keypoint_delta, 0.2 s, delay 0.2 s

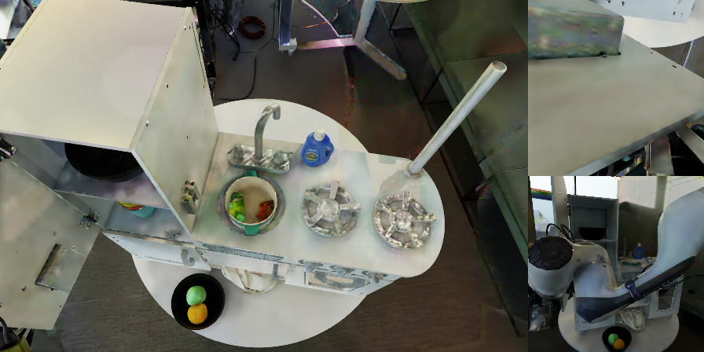R -516 808 74, -5 63 77, 6 77 -63, 0. Camera 1210, 0 89 45, 100 0 0

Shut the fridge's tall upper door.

R593489482475522480477513484
